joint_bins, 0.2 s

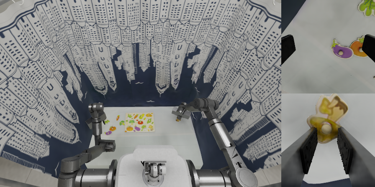R joints 3 98 -71 -62 -54 -32 79, 627 -333 19, 19 -9 -98, 41 91 0, 26. L joints -121 -100 91 -105 14 135 -39, 478 442 105, 0 3 -100, 69 -72 -2, 94. Camera -114 46 1277, 65 1 -76, 1 -100 -1

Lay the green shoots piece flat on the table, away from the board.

130 126 132 128 126 125 127 71 128 128 128 128 128 128 128 255
